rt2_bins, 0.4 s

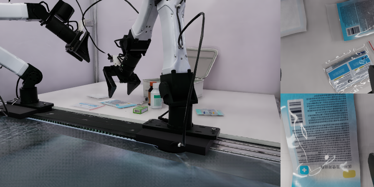R 241 42 57, 24 63 -73, 93 -37 -1, 86. L 196 189 199, 70 -40 -60, -50 -87 0, 85. Camera -570 -490 237, 87 46 -19, 47 -88 0

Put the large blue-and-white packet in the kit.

0 128 128 128 129 128 128 0 128 128 127 129 129 127 0
